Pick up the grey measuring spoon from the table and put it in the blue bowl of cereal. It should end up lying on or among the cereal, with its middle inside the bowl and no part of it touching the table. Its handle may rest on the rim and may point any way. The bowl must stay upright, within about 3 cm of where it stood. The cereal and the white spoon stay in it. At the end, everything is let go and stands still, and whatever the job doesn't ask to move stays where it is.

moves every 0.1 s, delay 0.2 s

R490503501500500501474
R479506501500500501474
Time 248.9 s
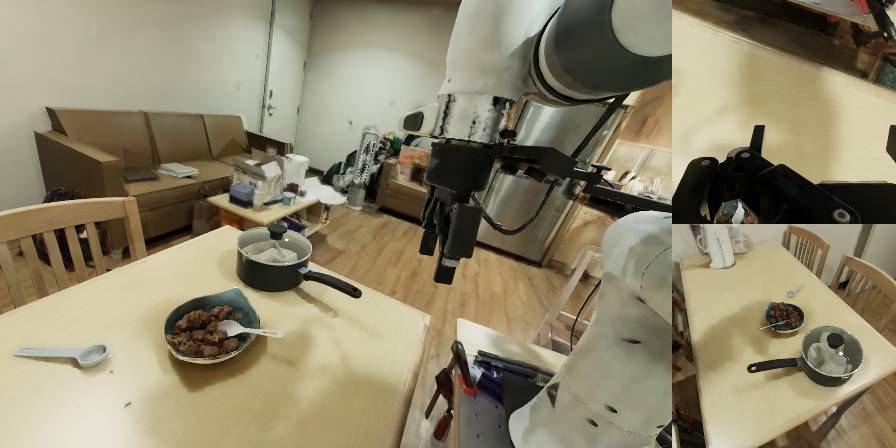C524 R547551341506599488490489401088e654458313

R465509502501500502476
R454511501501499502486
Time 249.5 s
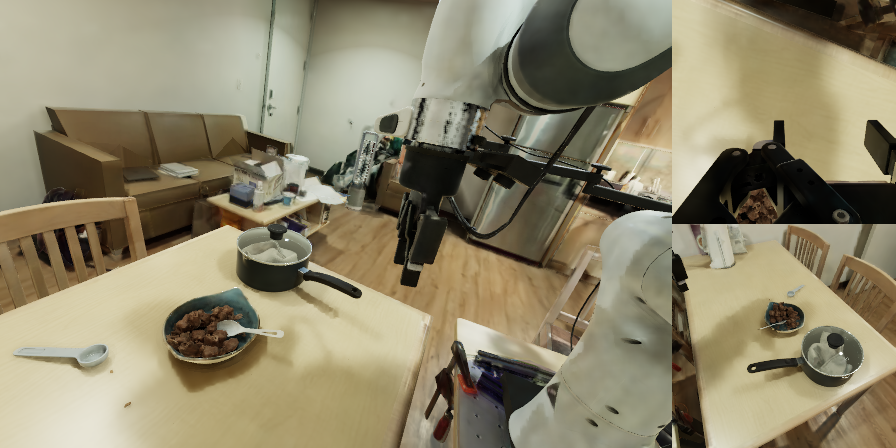C524 R536555342502599490492490401062e645453317

R454510501
R454510500500501502500
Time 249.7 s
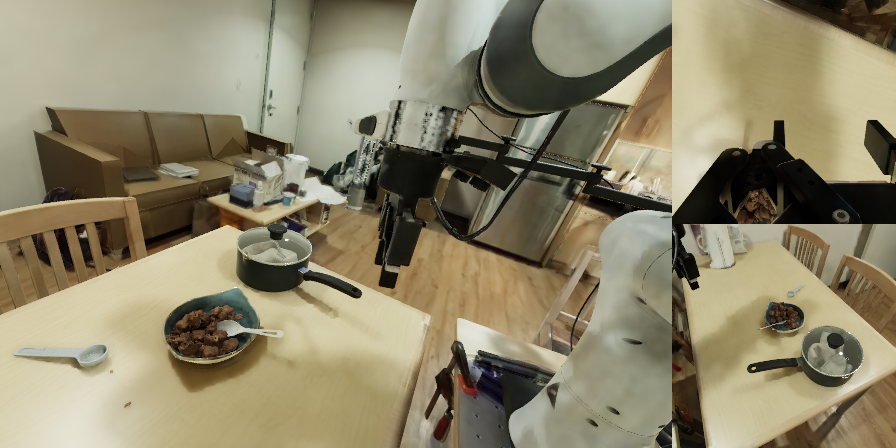C524 R529557342502599490493490401062e637450319

R452510500501501503500
R448510500501501503500
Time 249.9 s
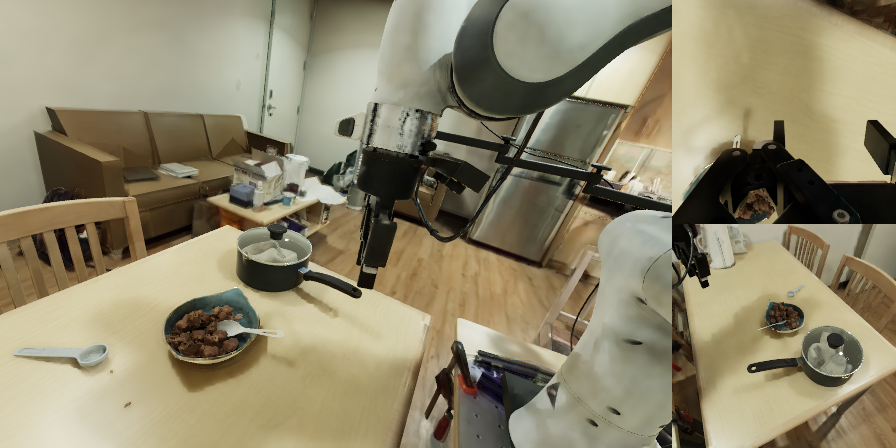C524 R523558342501600490493490401062e630448321

R457508499
R455509499500501502500
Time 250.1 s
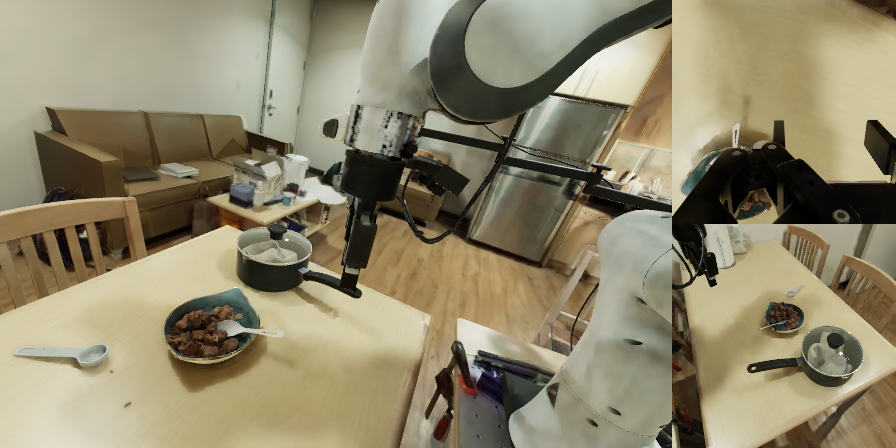C524 R517560343500600491493491401062e624447322

R452510500500501503500
R447511501501501504500
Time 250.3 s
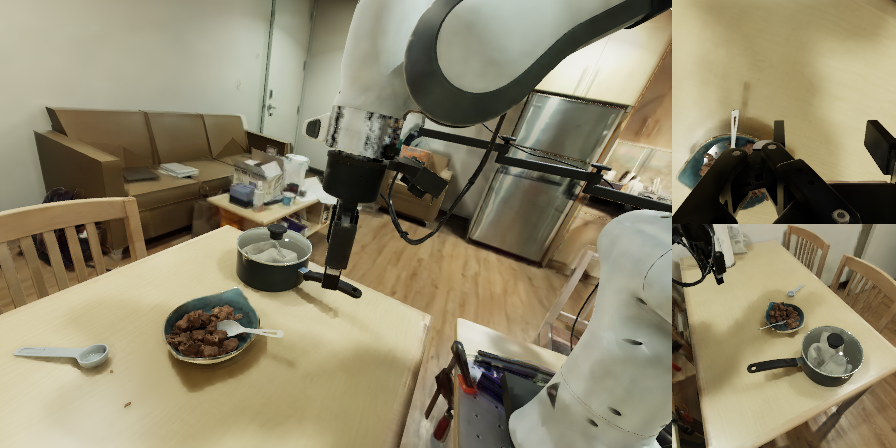C524 R511561343499600492494492401062e618446323

R457509500
R455511499500501503500
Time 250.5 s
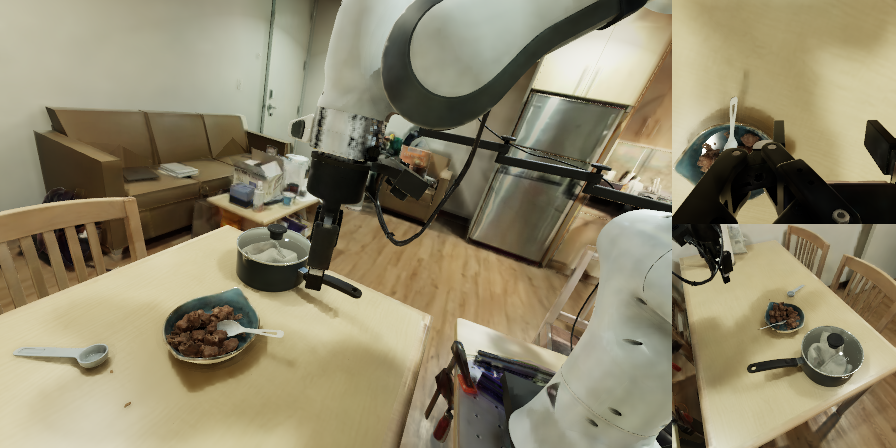C524 R504563343497600492494492400062e611446324

R452511499500501503500
R447511500501501504500
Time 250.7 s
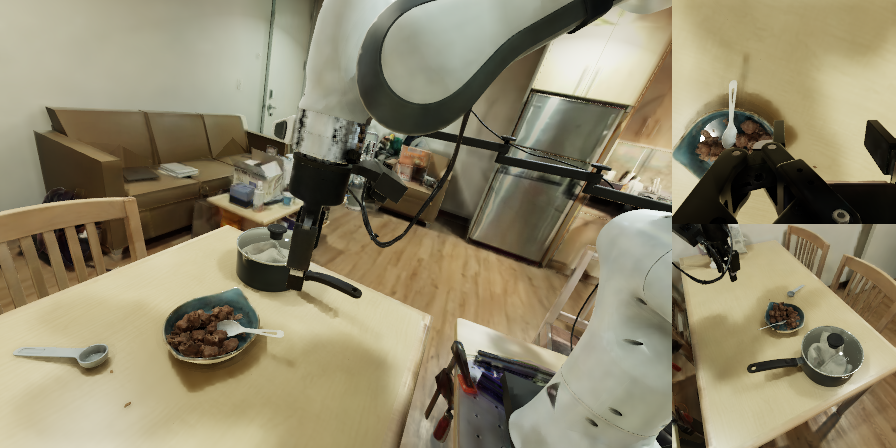C524 R500564344496600493495493400062e607446325

R456509500
R455510500500501503500
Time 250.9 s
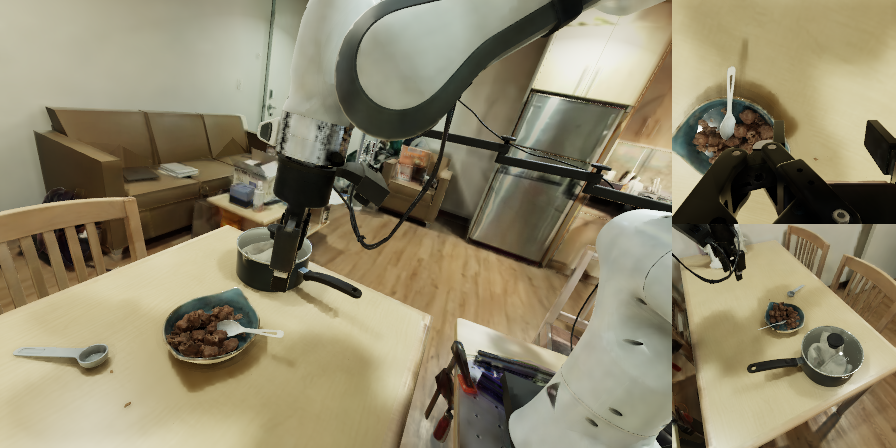C524 R494566344494600493495493400062e602447326

R452511500500500503500
R447511500501500504500
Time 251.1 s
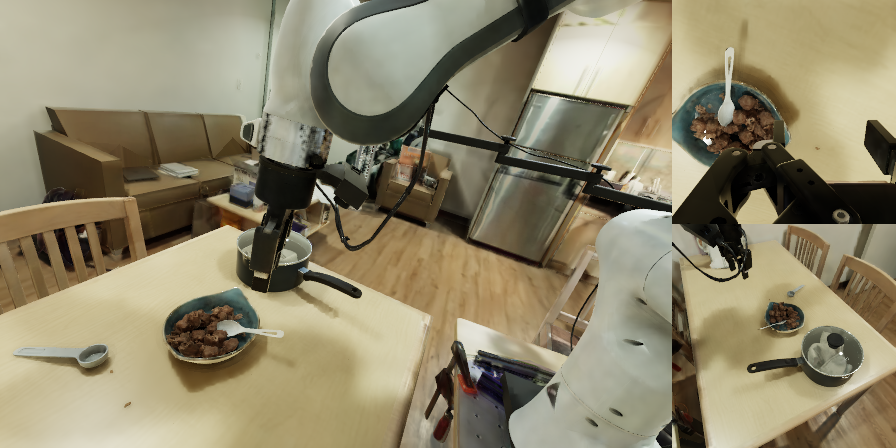C524 R488568344493600494496494400062e596448326

R456509499500501503500
R454511499501501503500
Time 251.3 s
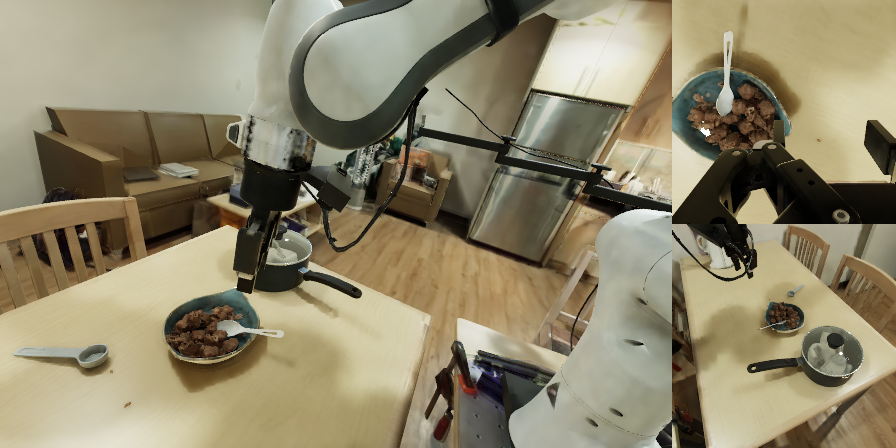C524 R483569344492600494496494400062e592449327

R452512500501501504500
R447513501501501504500
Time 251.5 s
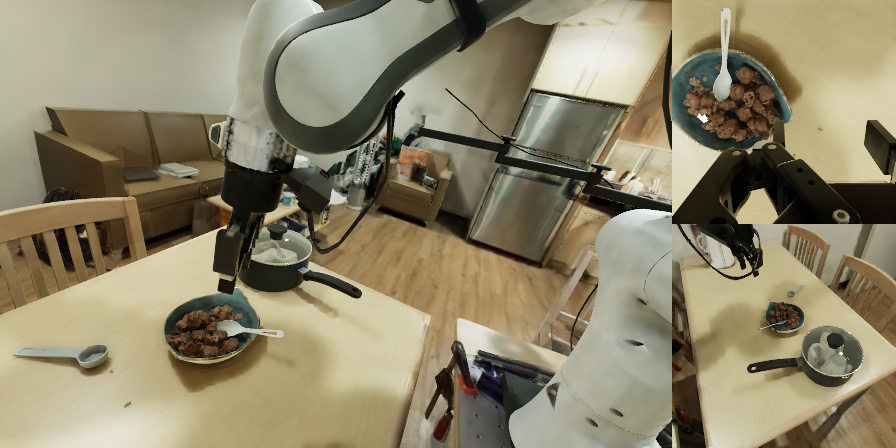C524 R476571344491599495497494400062e585451328

R457511501501501503500
R455513502501501503500
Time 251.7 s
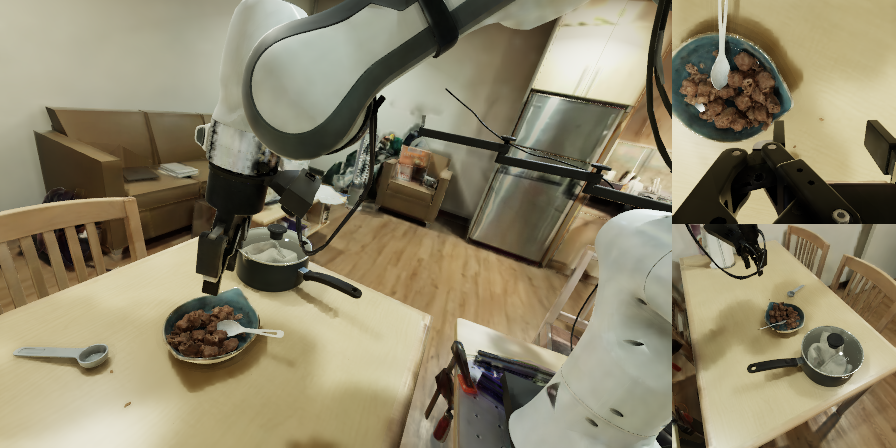C524 R471572344489599495497495400062e582452328

R453514502501500504500
R448516502501500504500
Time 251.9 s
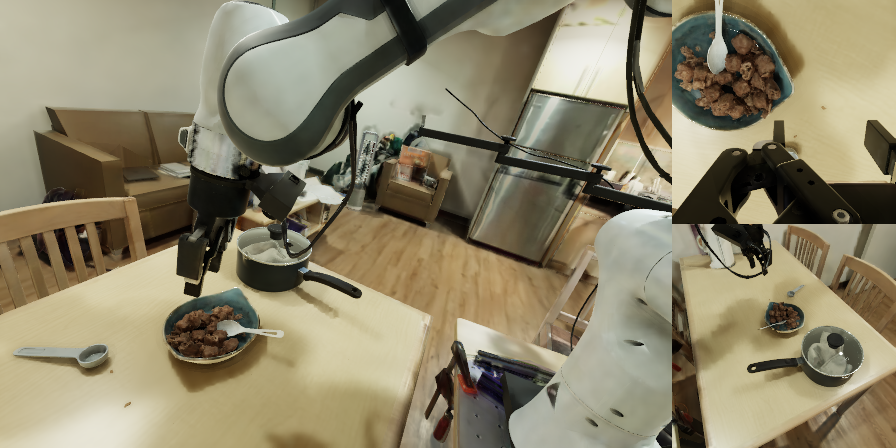C524 R466574345488599495497495400062e577454329

R457513501501500504500
R456516501501500504500
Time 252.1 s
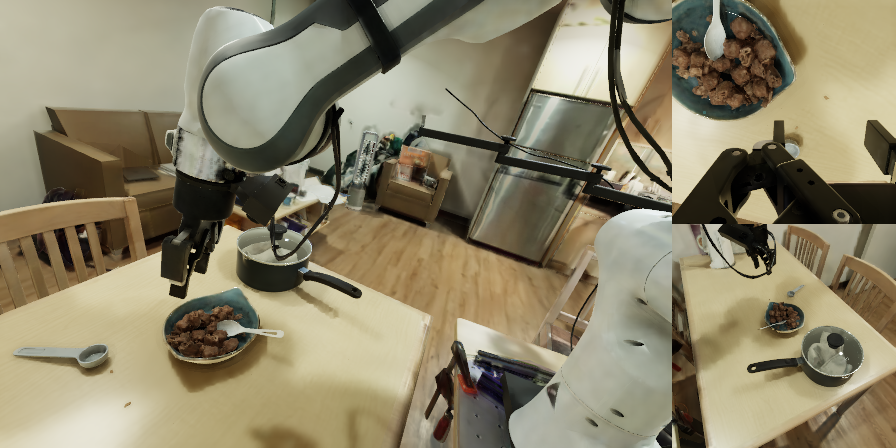C524 R460576345487599496498495400062e573457329

R454517502502500504500
R450519502502500504500
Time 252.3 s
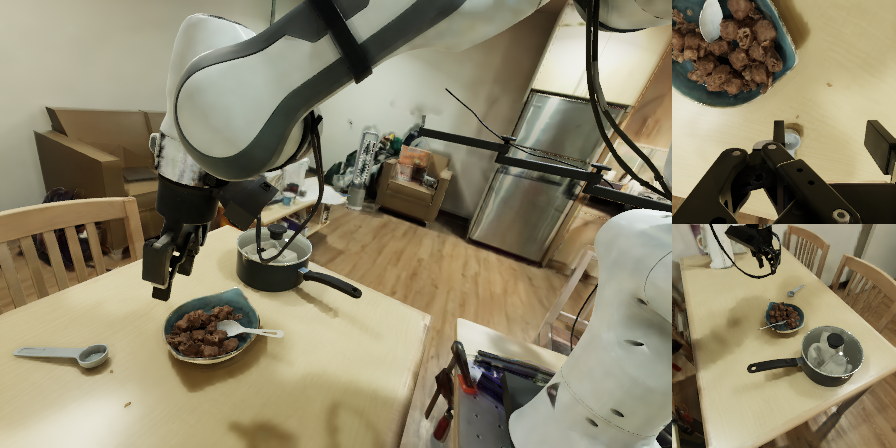C524 R455578345485599496498496400062e568460330

R458515502502501503500
R457518503502501503500
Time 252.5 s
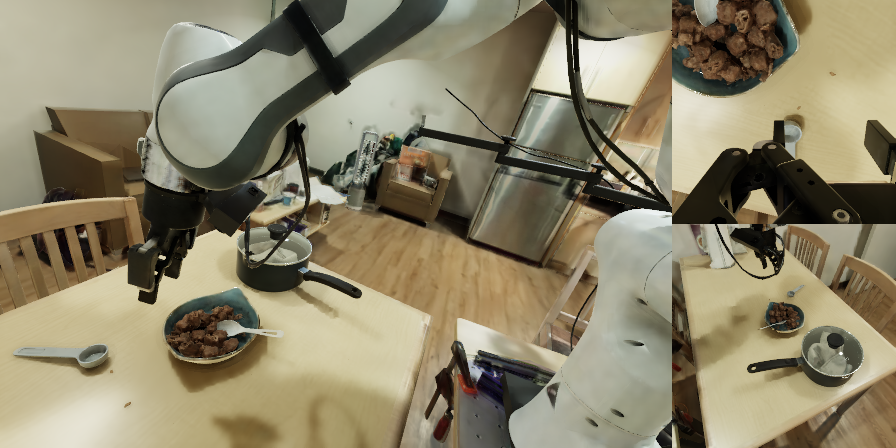C524 R450581345484599496499496400062e564462330

R455519504502501504500
R451522505502500504500
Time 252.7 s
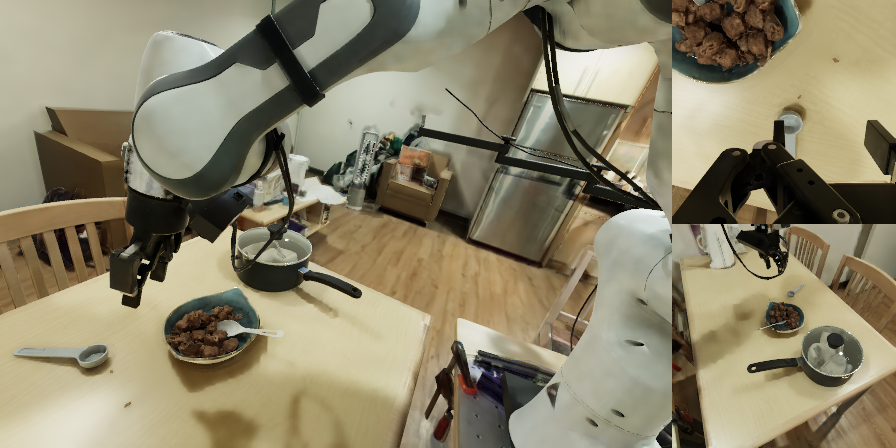C524 R444584345483598496499496400062e560466331

R459518504502500503500
R458521504502500503500
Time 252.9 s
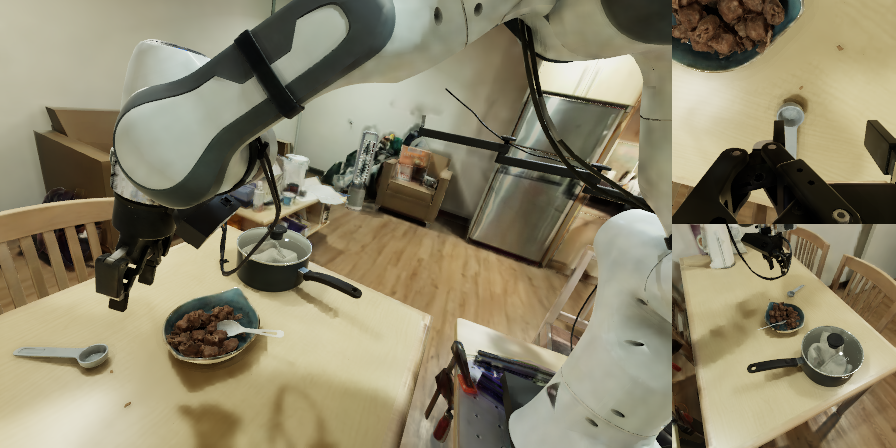C524 R439586345481598497499496400062e556470331

R456522503503500504500
R453523503503500504500
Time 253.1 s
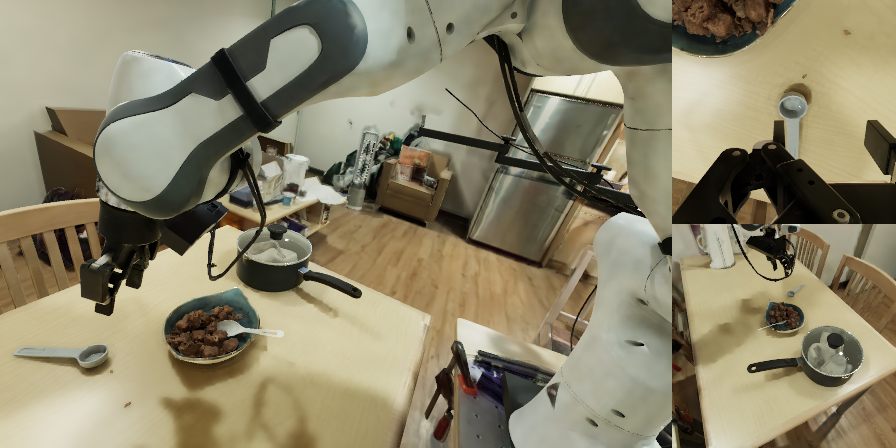C524 R434590346480598497499497400062e552474331

R460520503502500504500
R463519504502501503500
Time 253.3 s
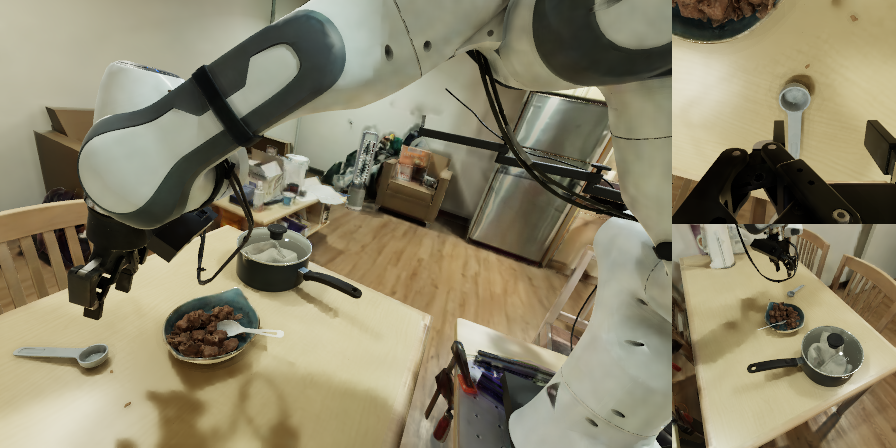C524 R429593346479598498500497400062e549478332

R467517504502501503500
R469514504502501503500
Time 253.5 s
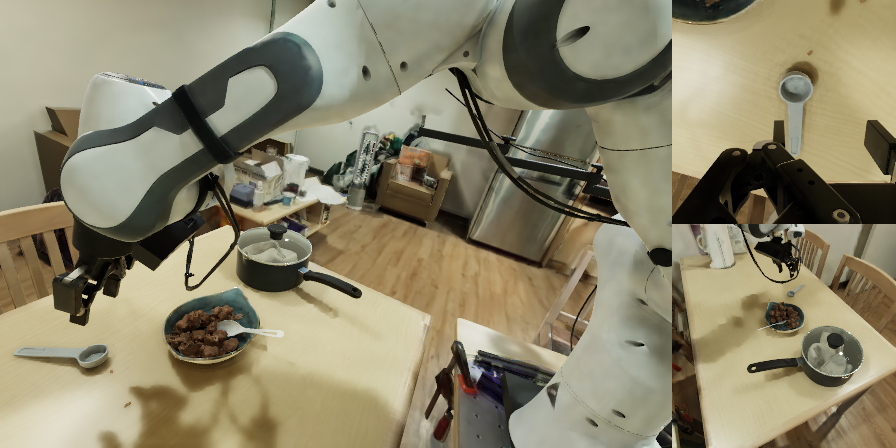C524 R425596346478598498500498400062e545483332

R473512503502501503500
R476510503502501502500
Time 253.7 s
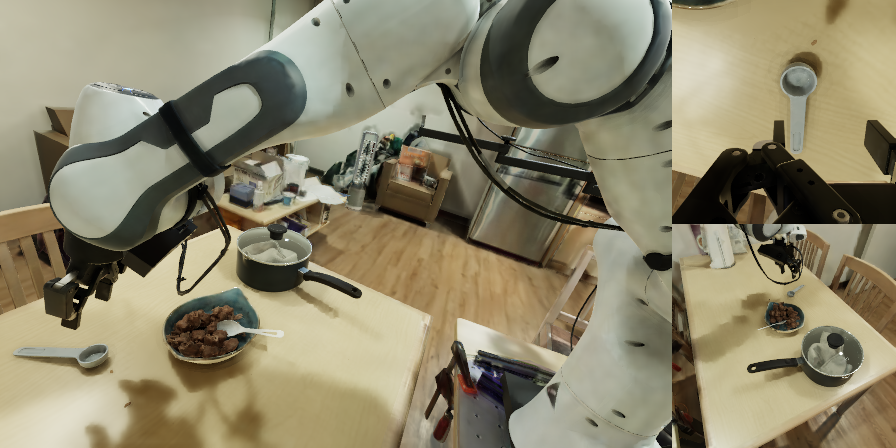C524 R421599346477597498500498400062e543487332

R481506503
R484505503
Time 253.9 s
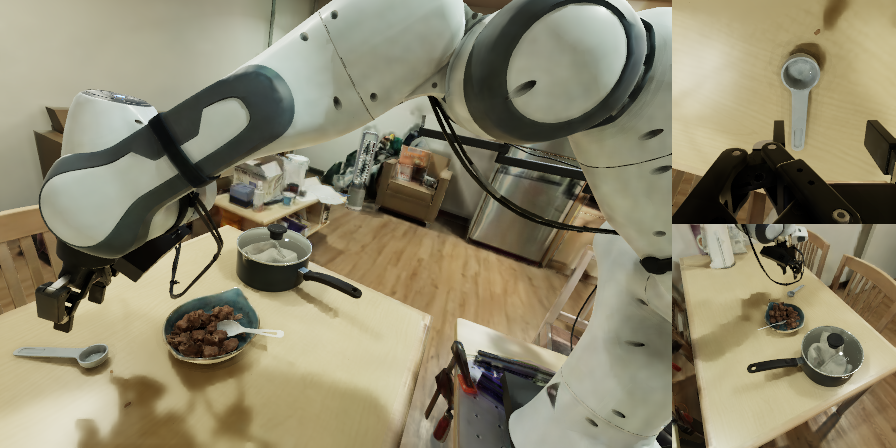C524 R418601346476597498500498400062e541490332

R486504503
R487504502
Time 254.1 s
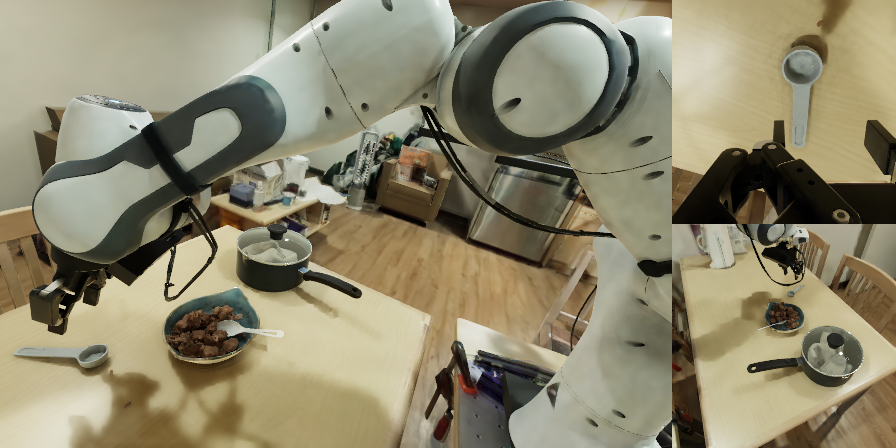C524 R416602346475597498500499400062e540493332

R488505502
R489505502502501500500
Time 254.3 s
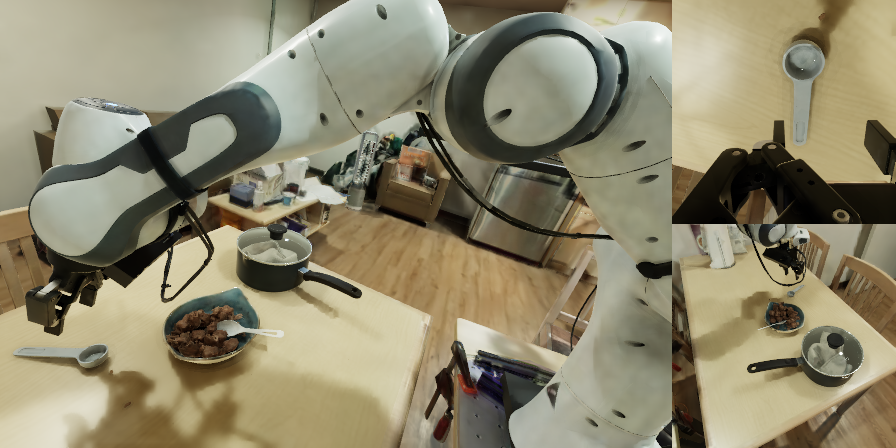C524 R414603346475597499500499400062e539494332

R492503502
R494501502
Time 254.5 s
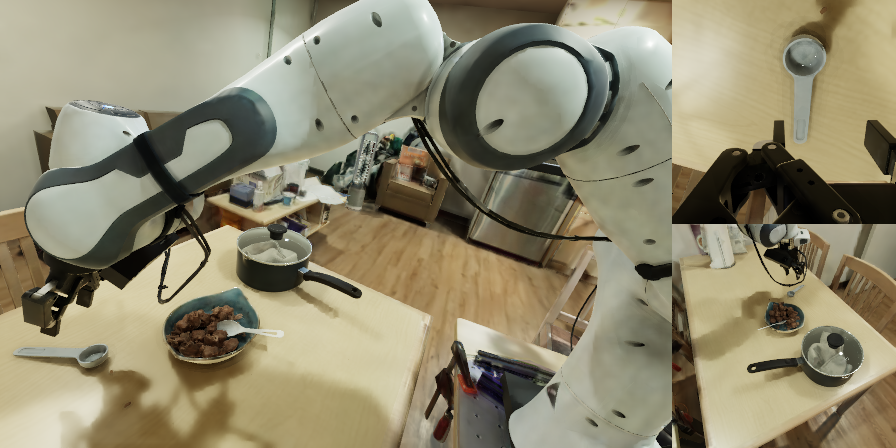C524 R413604346474597499500499400062e538496332

R496499502
R497498503
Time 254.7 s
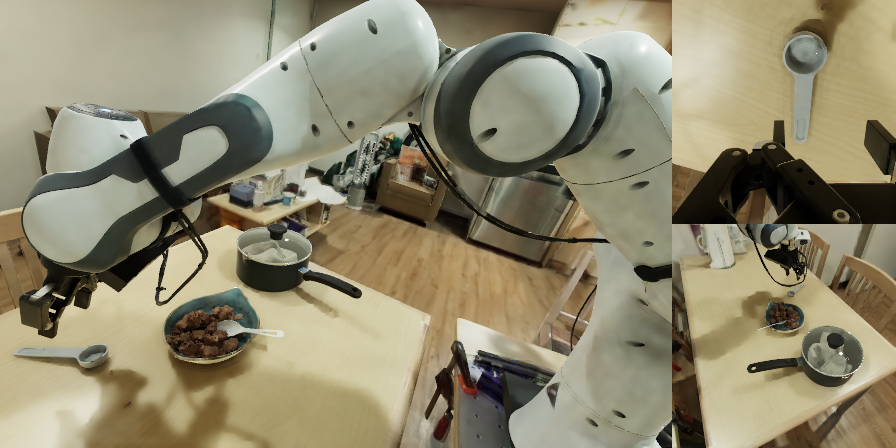C524 R412605346474597499500499400062e538497332

R498498503
R498498503
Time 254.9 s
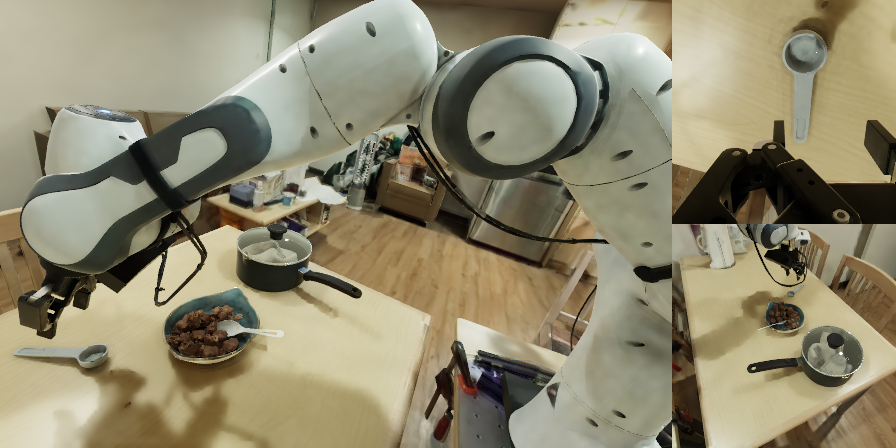C524 R412605346474596499500499400062e538498332

R499499502
hold
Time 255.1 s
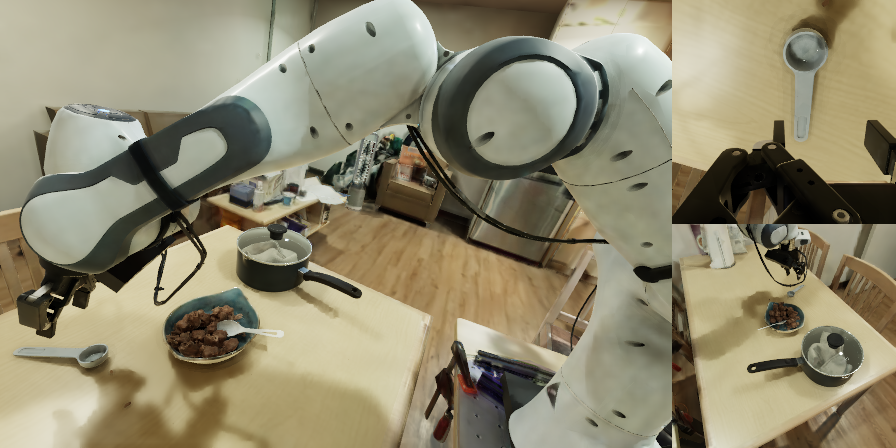C524 R412605346474596499500499400062e537498332

hold
hold
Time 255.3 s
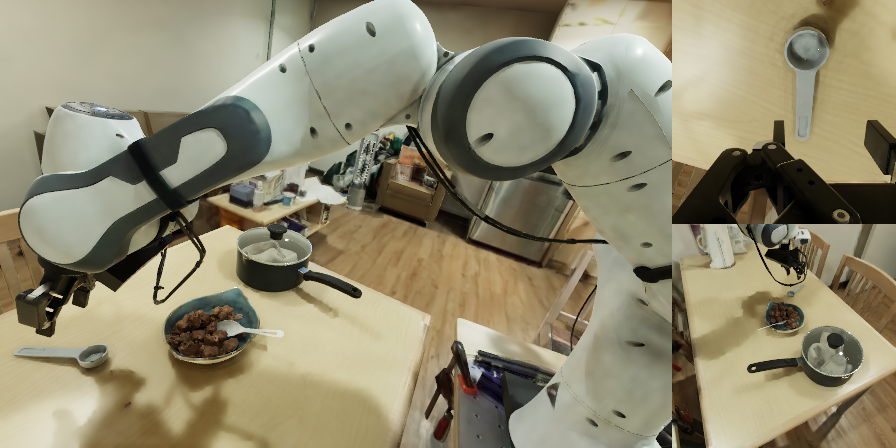C524 R411604347474597500500500400062e537498332

hold
hold
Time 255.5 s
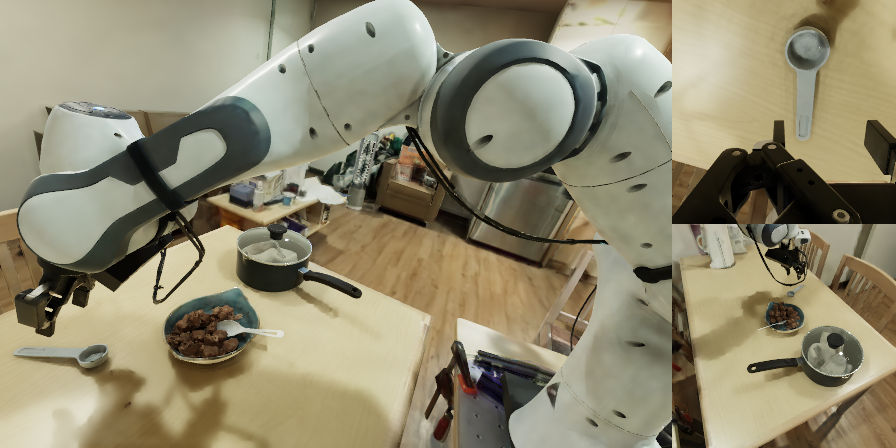C524 R411604347474597500500500400062e537498332

hold
hold
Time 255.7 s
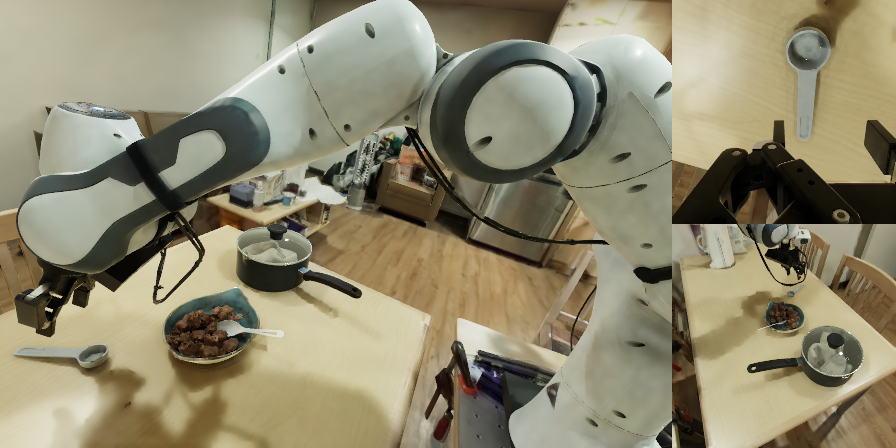C524 R411605347474597501499500400062e537499332

R497509501500499500500
R494519501
R491531502500497500500
R490538502500497500500
R489539502499496501500
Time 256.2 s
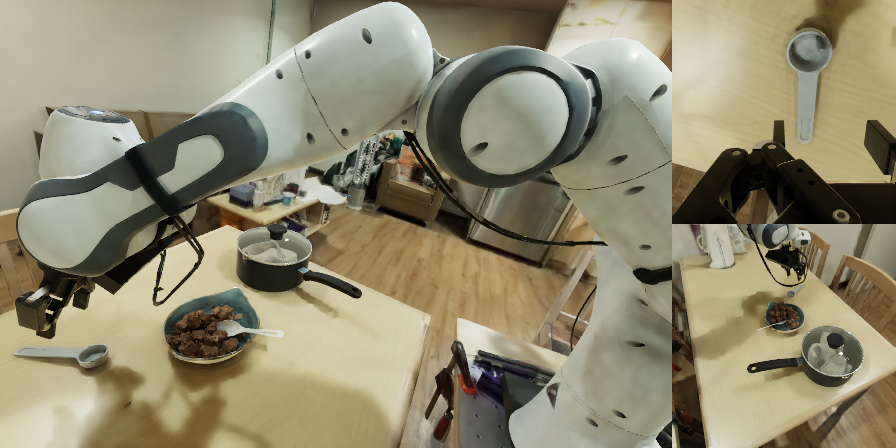C524 R411607347475597501500501400062e537500332

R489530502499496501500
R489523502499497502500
